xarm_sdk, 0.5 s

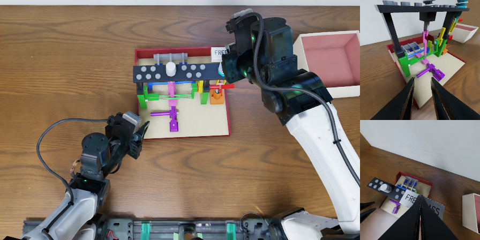R 396 -89 306, 73 30 -62, 40 -92 1, 0. L 286 128 115, 78 -51 -35, -54 -84 3, 31. Camera 24 27 900, 32 0 -95, 0 -100 0
right.set_servo_cartesian([396.4, -88.5, 306.1, 178.8, -51.8, 24.3])
right.set_gripper_position(0)
left.set_servo_cartesian([286.0, 128.5, 115.0, 174.4, -69.5, -27.2])
left.set_gripper_position(287)

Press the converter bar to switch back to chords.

right.set_servo_cartesian([391.9, -90.4, 265.2, 179.2, -48.2, 24.0])
left.set_servo_cartesian([286.0, 128.6, 115.0, 174.3, -69.5, -27.2])
left.set_gripper_position(289)
